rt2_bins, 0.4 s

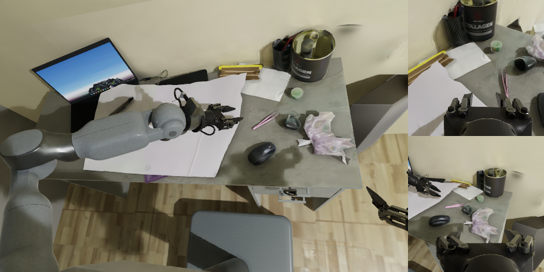R 300 -436 235, 74 33 -58, 41 -91 -1, 89. L 563 -74 68, 45 -57 -69, -79 -61 0, 49. Camera 157 -201 850, 37 27 -89, 9 -96 -26

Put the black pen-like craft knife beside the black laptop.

0 128 128 128 128 128 128 0 133 164 128 130 130 130 112
